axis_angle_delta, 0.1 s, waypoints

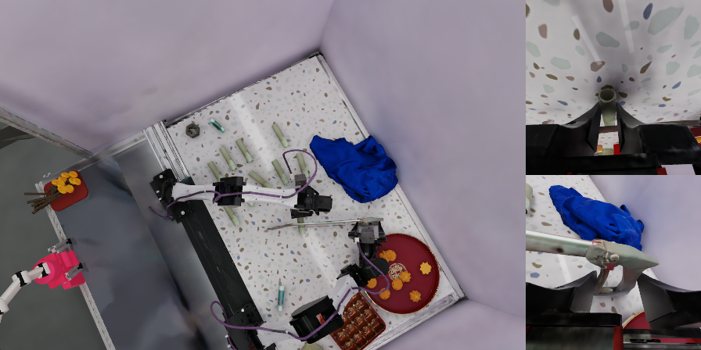R 574 -191 91, 61 78 -16, 77 -52 38, 71. L 381 -31 19, 1 1 -100, 91 -41 1, 25. Camera 219 -13 1434, 9 13 -99, 84 -54 0

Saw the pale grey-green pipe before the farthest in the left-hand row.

right position: -5.7 3.2 0.4; rotation: -0.63 -0.69 0.37 3.0; gripper: 3.0
left position: -0.1 -0.4 -0.4; rotation: -0.79 -0.61 -0.03 1.2; gripper: 0.0
